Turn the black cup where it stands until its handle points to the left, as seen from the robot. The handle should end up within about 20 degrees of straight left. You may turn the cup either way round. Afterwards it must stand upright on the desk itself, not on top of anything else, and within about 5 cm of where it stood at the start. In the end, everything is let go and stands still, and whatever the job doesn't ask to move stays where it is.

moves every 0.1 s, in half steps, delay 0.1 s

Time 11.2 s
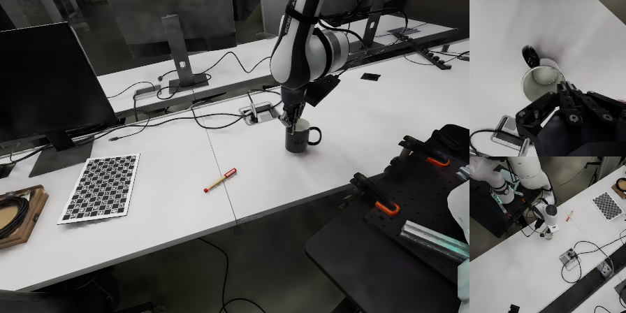C542 R531621406499600500432499426006e563461353

hold
hold
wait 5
R495502504500510500495
R494502506500520500495
R489502510500534500495
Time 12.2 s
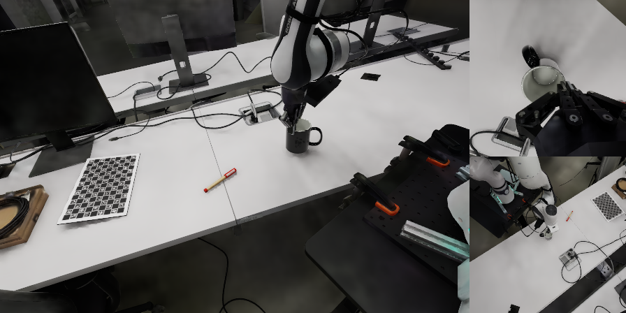C542 R531621406499600500432499427006e563461353

R486502514500544500495
R483502517500552500495
R481504517498554501495
R481506517498556501495
R481508519496556501495
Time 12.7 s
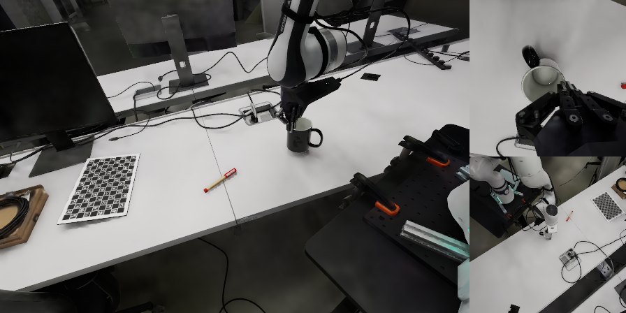C542 R530620408499600501413500450006e561461351

R484512521497556499495
R486514522497556499495
R486518522497556499495
R486520522497556499495
R489522523496558499495
